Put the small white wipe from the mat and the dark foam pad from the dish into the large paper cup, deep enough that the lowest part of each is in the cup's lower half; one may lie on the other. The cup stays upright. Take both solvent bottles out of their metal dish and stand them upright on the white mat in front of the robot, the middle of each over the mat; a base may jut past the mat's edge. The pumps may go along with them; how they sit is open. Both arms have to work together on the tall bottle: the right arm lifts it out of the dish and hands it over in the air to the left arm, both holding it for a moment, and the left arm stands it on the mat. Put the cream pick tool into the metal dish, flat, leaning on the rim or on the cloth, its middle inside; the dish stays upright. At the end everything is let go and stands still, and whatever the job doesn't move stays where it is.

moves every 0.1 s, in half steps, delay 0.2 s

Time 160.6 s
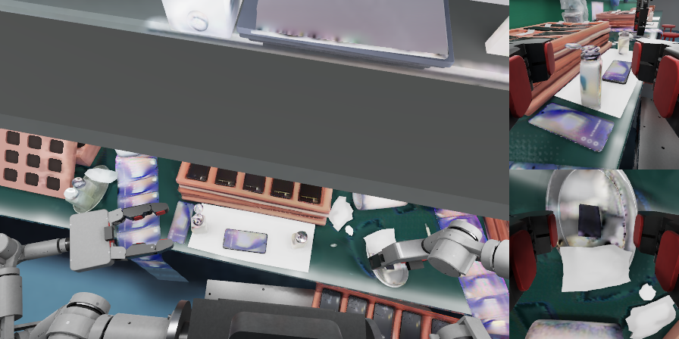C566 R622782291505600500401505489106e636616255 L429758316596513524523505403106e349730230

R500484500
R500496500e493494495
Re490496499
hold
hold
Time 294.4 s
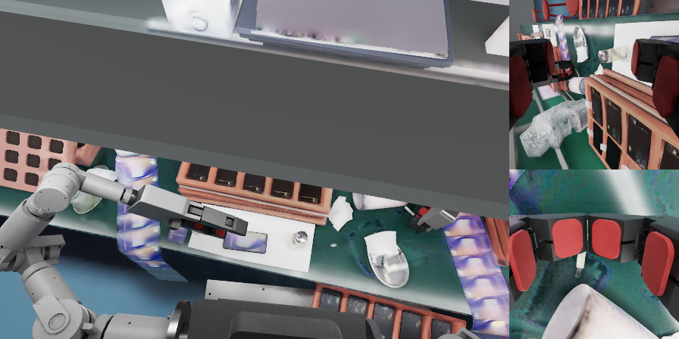C566 R659793332501600501433501426001e668657268 L485729306584552484450585515106e347701283

R499500506500506500500
R499500504500506500500
R499500504
R499500506500506500500
R499500506500506500500
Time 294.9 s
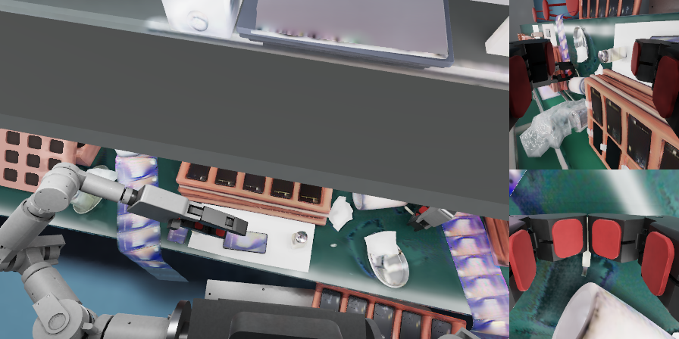C566 R659794333501600500429501429001e668658269 L485729306584552484450585515106e347701283

R499500506500506500500
R499500504500506500500
hold
R499500504500506500500
R499498506500510502500
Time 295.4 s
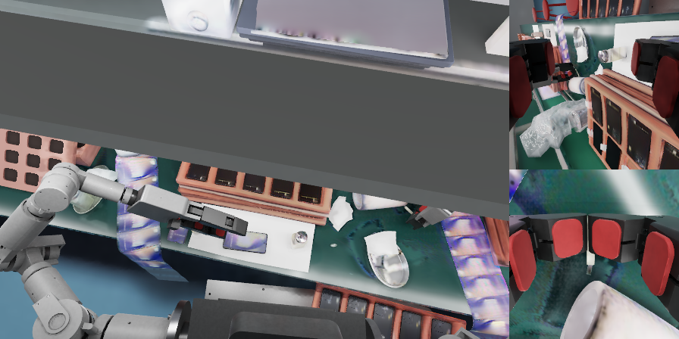C566 R659794334501600500426501433001e667658270 L485729306584552484450585515106e347701283

R499498504502508502500
hold
hold
hold
hold
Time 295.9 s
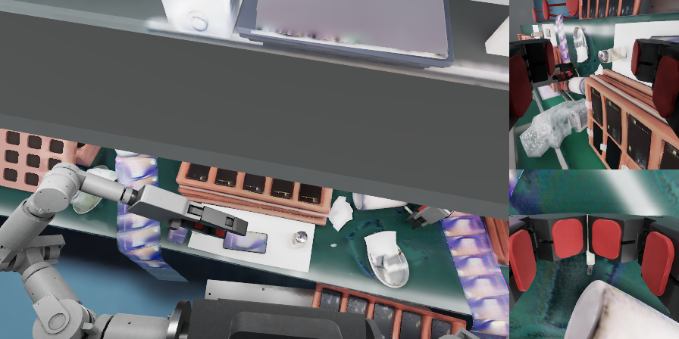C566 R658794334500600500423500437001e667658270 L485729306584552484450585515106e347701283

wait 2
R498504500
R496506497
R496506497
R498504498
R498504498
hold
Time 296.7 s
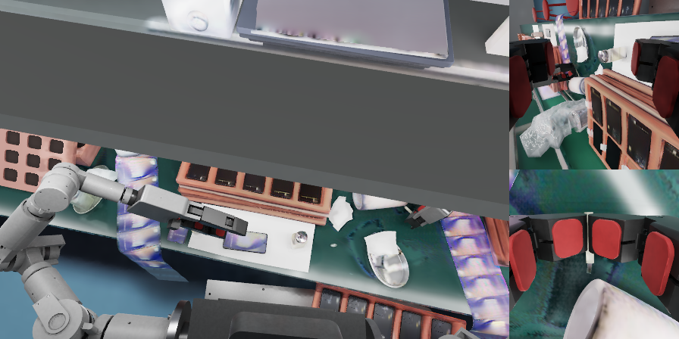C566 R657794334500600501422500437001e667658270 L485729306584552484450585515106e347701283

R500502500
R502504500
R502506500
R500506500
R500506500
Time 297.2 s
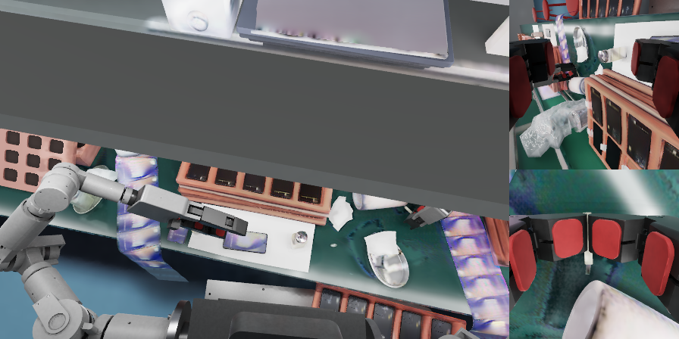C566 R657795334500600501422500437001e667658270 L485729306584552484450585515106e347701283

R500504500
hold
R500502500
R500504500
R500506500
hold
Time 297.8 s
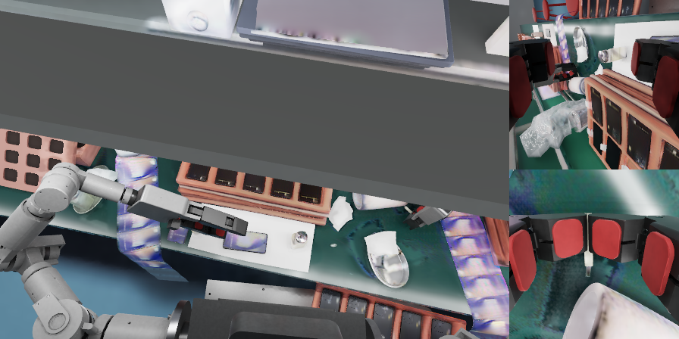C566 R657796334500600501422500437002e667659270 L485729306584552484450585515106e347701283

hold
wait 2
R500500500500510500500
R500500502500520500500
R500500502500530500500
R498500500500536500500
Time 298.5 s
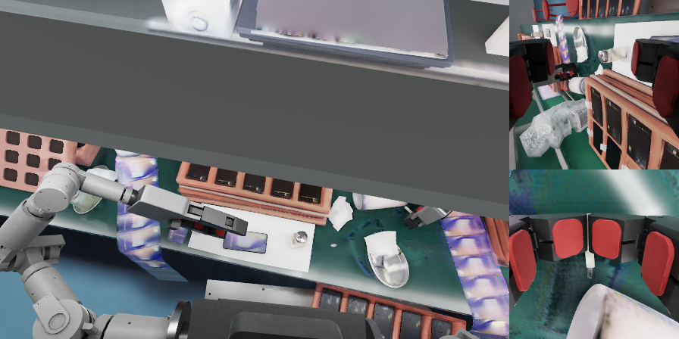C566 R658797334500600501418501443001e667659271 L485729306584552484450585515106e347701283

R498500500500536500500
R498500502498536500500
R498500502500536500500
R498500502500536500500
R500500502500534500500
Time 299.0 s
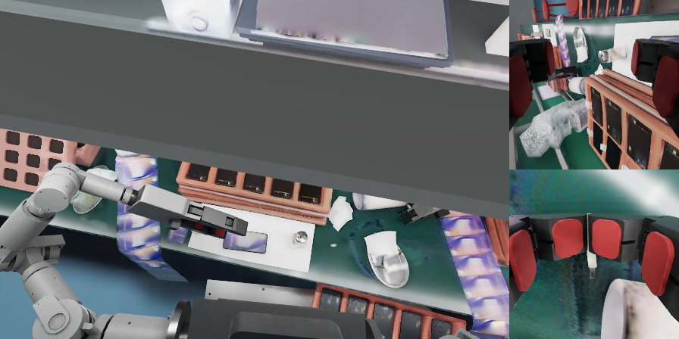C566 R657797335501600501404501473001e666658272 L485729306584552484450585515106e347701283

R500500502500534500500
R498500502500518500500
hold
hold
hold
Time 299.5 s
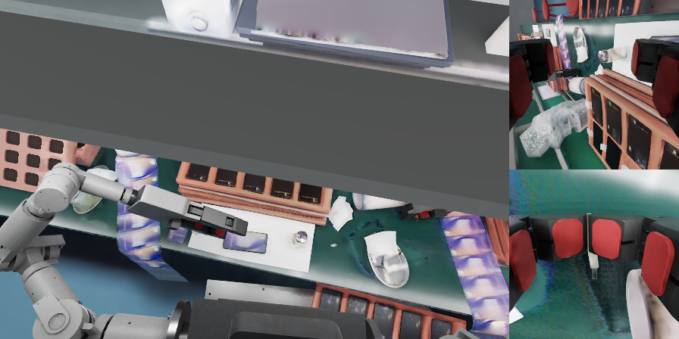C566 R657797335501600501400501495001e665658272 L485729306584552484450585515106e347701283

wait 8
R502488500
R500476500
R501464490500500500515
R504454484500500500515
R509450475500500500540
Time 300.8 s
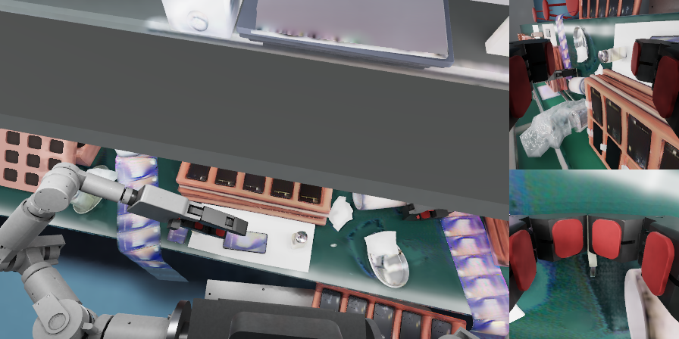C566 R657793334500600500400500494002e666656270 L485729306584552484450585515106e347701283

R515448464500500500540
R517452462500500500540
R517462466500502500540
R511474477500502500535
R508482487500500500517
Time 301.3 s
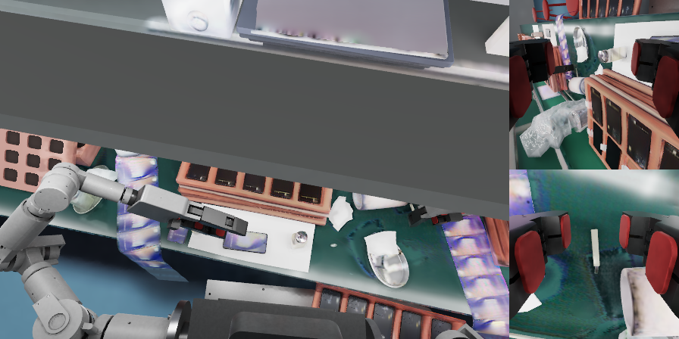C566 R660780326500600500400500494091e669650262 L485729306584552484450585515106e347701283

R503490494
R500498500
hold
hold
hold
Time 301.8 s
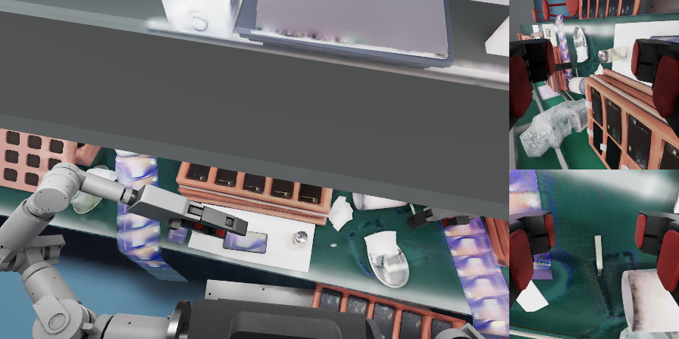C566 R661778324500600500400500495106e670649259 L485729306584552484450585515106e347701283

R511500508500500498500
R520500517
R522500519501500496500
R522500519
R522500517501500496500
R522500519501500496500
R516500516501498496500
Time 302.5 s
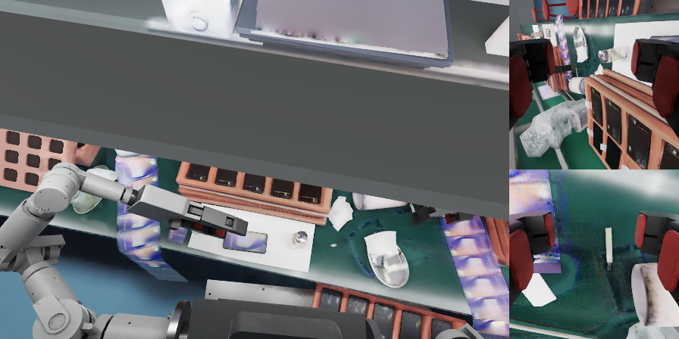C566 R667778329503600501400503496106e669649262 L485729306584552484450585515106e347701283

R514502518
R515502522501500496500
R515502524
R513502524501500496500
R513502522501498496500
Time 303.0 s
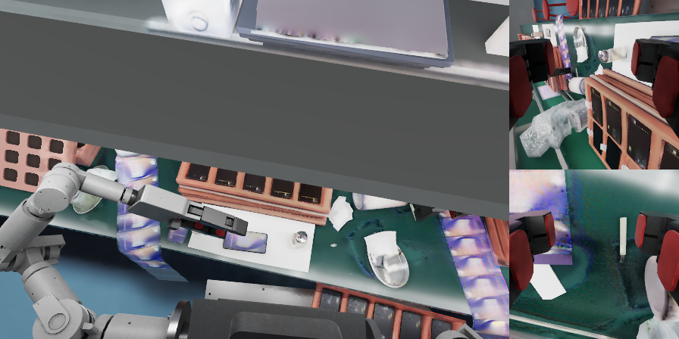C566 R671778334506600501400506495106e667651266 L485729306584552484450585515106e347701283

R515502524501498496500
R514502520
R505502521499500496500
R503504527
R501504526
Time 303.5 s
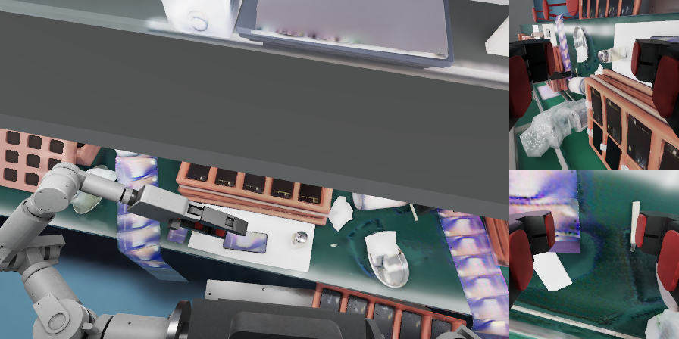C566 R674779339510600501401510495106e663652271 L485729306584552484450585515106e347701283

R501504526501500496500
R501504526
R500504528
R501504524500498498500
R499506520
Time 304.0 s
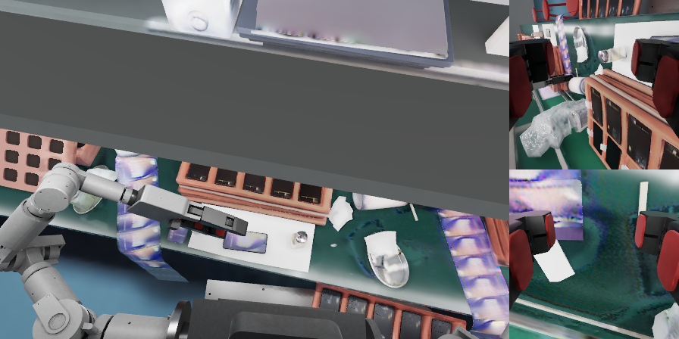C566 R675779347512599501401512495106e658655278 L485729306584552484450585515106e347701283

R499506522501500496500
R499504522
R499504520
R500504518
R498504516500498498500
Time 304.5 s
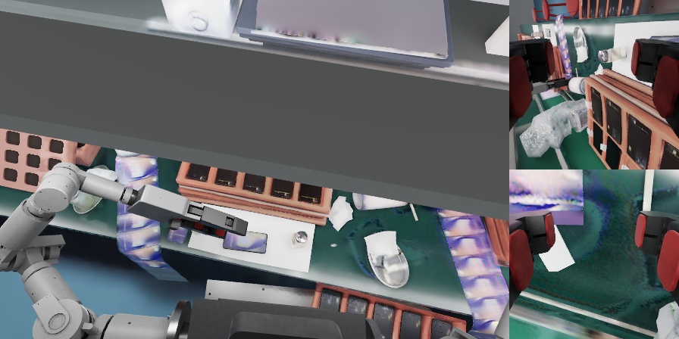C566 R675781353514599502401514495106e653658283 L485729306584552484450585515106e347701283

R498504514
R498502512
R499502510498500498500
R499502510
R499502510
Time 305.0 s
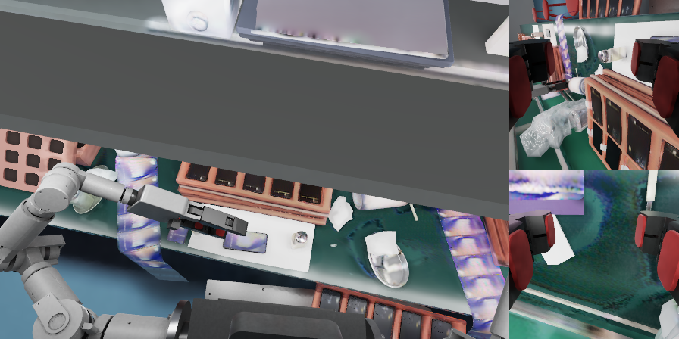C566 R674781356515599502401515494106e649661287 L485729306584552484450585515106e347701283

R499502508
R499504504
R497506504
R497504504
R497504504e502498498
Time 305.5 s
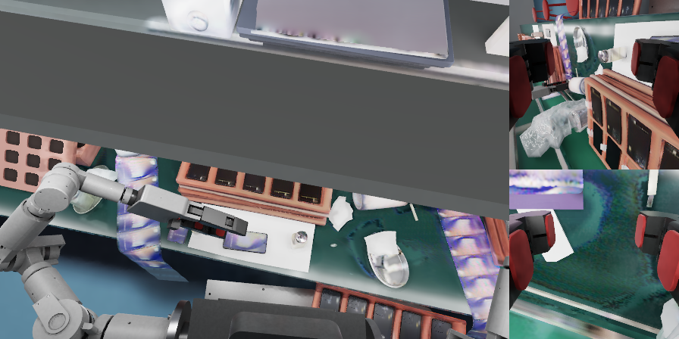C566 R674782358516599501401516494106e646663289 L485729306584552484450585515106e347701283

R497504504
R498504502e502498498
R498504502e504498499
R497504504
R498504502
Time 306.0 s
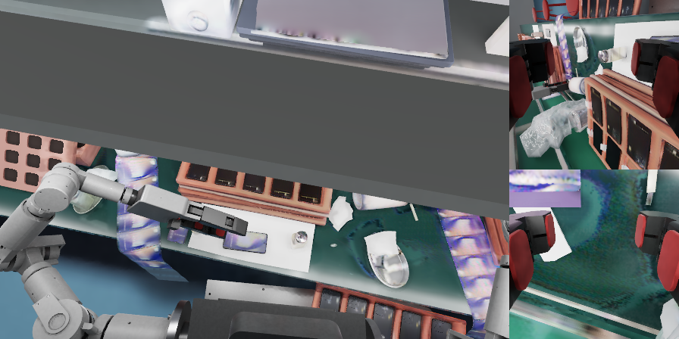C566 R673783358516599501401516494106e645664290 L485729306584552484450585515106e347701283

R500504502e502498498
R499504504
R496504503e502498498
R496504501e504498499
R500502502e504498497
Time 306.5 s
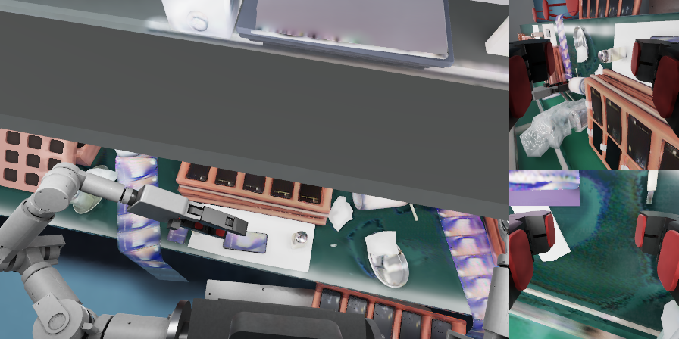C566 R673784359516599501401516494106e644665291 L485729306584552484450585515106e347701283

R500502502
Re504494497
hold
hold
hold
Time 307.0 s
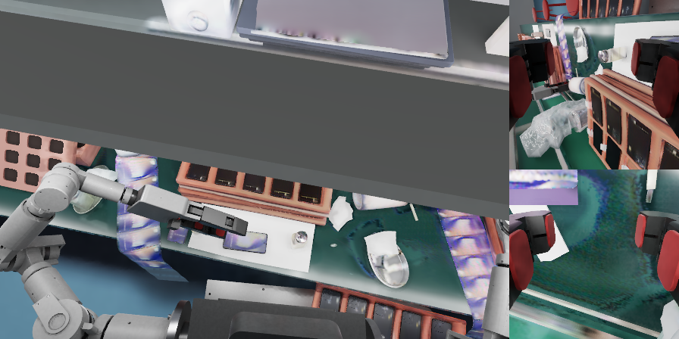C566 R673785359516599501401516494106e643666291 L485729306584552484450585515106e347701283

hold
R500502500
R502504500
R502504500
Re506496497
R500504500
R502504500
R502504500
hold
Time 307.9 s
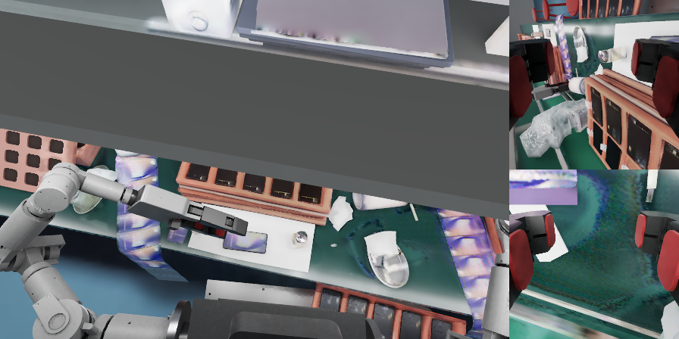C566 R673786359516599501401516494106e643666291 L485729306584552484450585515106e347701283

R500504500
R500506500
R500506500e507496495
Re507496495
R500504500
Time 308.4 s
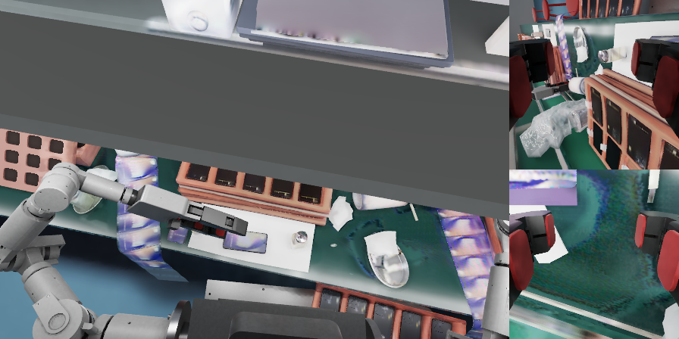C566 R673787359516599501401516494106e643667292 L485729306584552484450585515106e347701283

R500504500
R500504500e506496497
Re507494495
R500504500e507496495
R500506500e509496495
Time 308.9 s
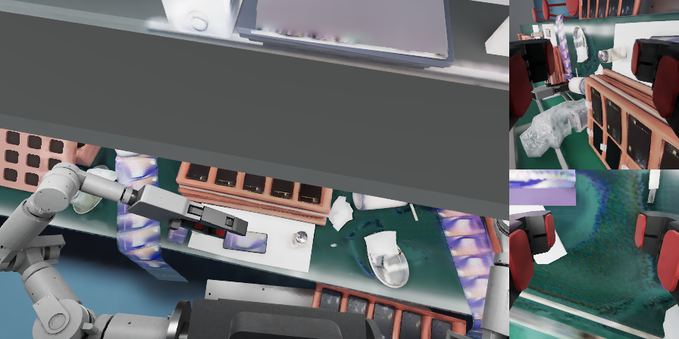C566 R673787359516599501401516494106e643667292 L485729306584552484450585515106e347701283

R502506498e509496495
Re509494495
R500502500
R500504500
R498506500e506496497
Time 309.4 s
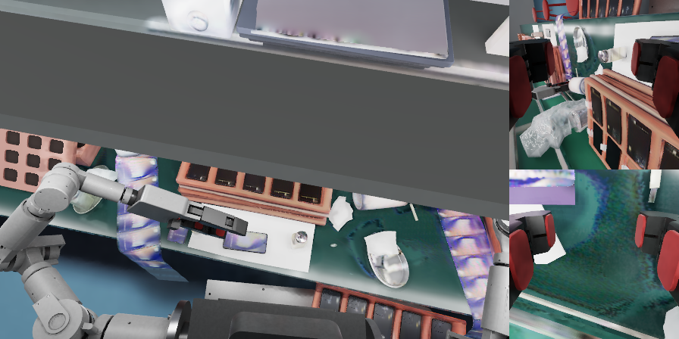C566 R673788360516599501402516493106e643668292 L485729306584552484450585515106e347701283

hold
R500500500
hold
R500498500
R500498500
hold
R499500494
R500500488
R502500488
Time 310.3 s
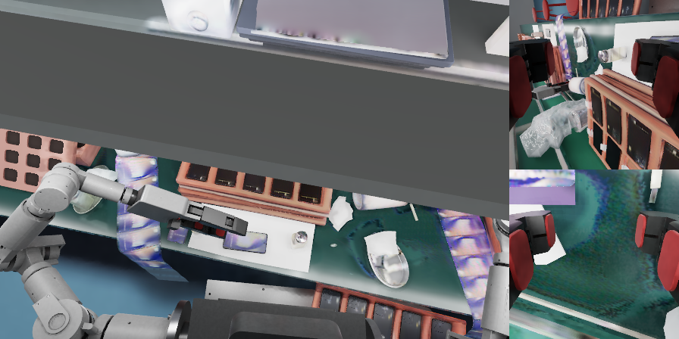C566 R673789360516599501402516493106e644667291 L485729306584552484450585515106e347701283

R503500490
R502500488
R502498488
R503498490
R503500494
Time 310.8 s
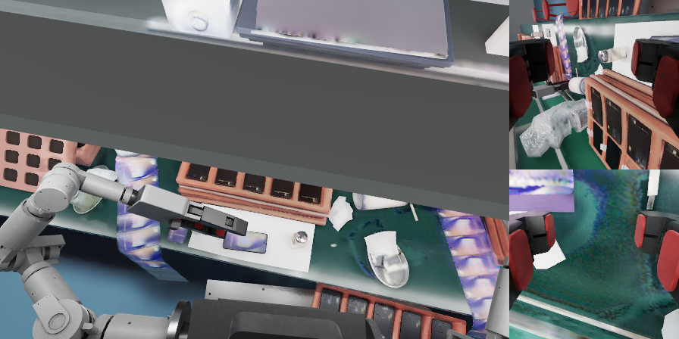C566 R673789357516599502401516494106e648664288 L485729306584552484450585515106e347701283

R501500492
R501500492
R501498494
R501500496
R501500496
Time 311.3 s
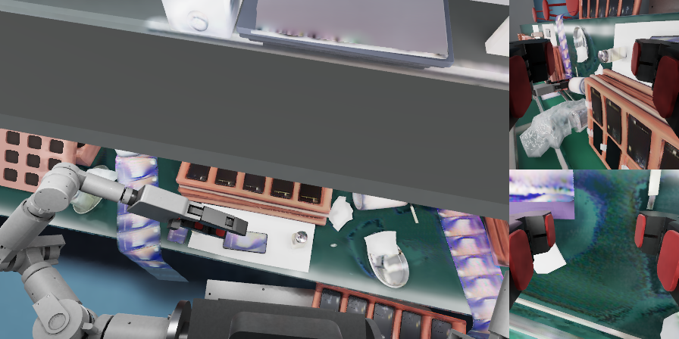C566 R673789355516599502401516494106e650663287 L485729306584552484450585515106e347701283

R501500496
R501500494
R503500494
R501500494
R501500494
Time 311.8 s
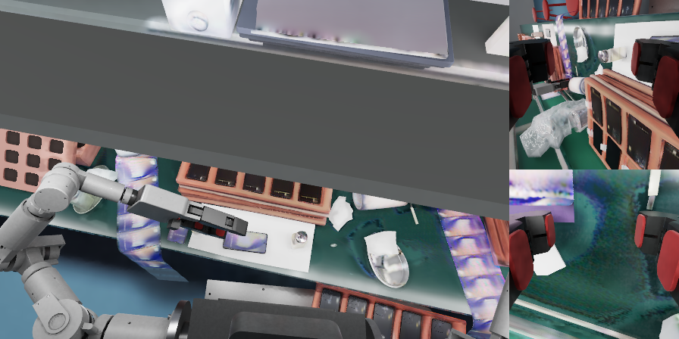C566 R673789354515599502401516494106e651662286 L485729306584552484450585515106e347701283

R501500496
R501500496
R503500494
R503500494
R501500494
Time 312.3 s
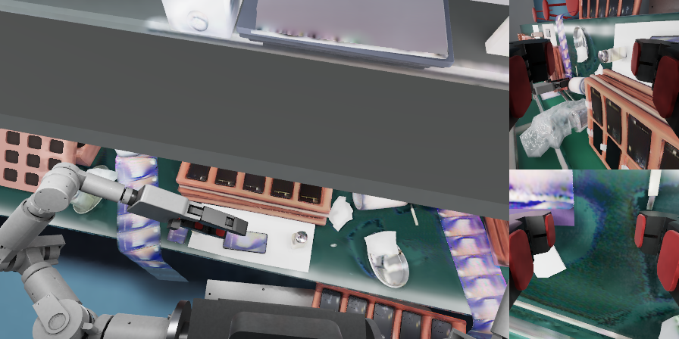C566 R673789353515599502401515494106e653661285 L485729306584552484450585515106e347701283

hold
hold
hold
hold
hold
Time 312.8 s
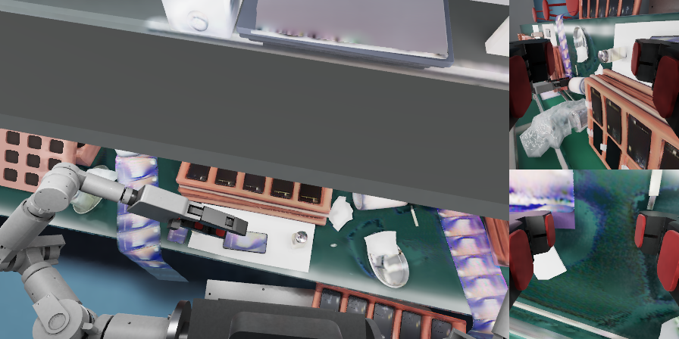C566 R673789352515599502401516494106e654660284 L485729306584552484450585515106e347701283

R501500496
R501500490
R502500486
R502500486
R502498486
R502498486
R502498488
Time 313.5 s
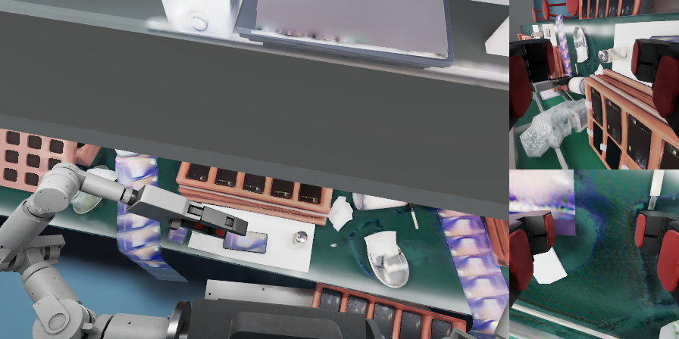C566 R673789349515599502401516494106e656659281 L485729306584552484450585515106e347701283

R501500490
R501500494
hold
R502498502
R499494506
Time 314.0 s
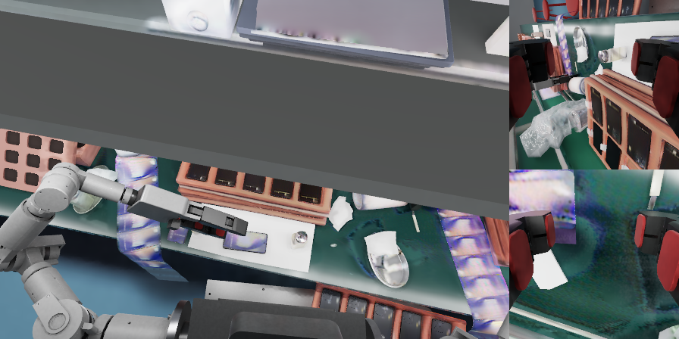C566 R674789346515599502401516494106e657657280 L485729306584552484450585515106e347701283

R499484506
R499474504
R502456500
R506440503
R508434499
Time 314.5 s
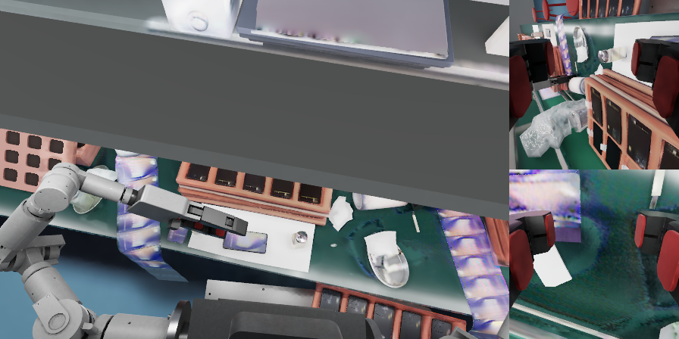C566 R675783346516599501401516494106e657655279 L485729306584552484450585515106e347701283

R507430495
R505436493
R505442493
R503468496
R500492500
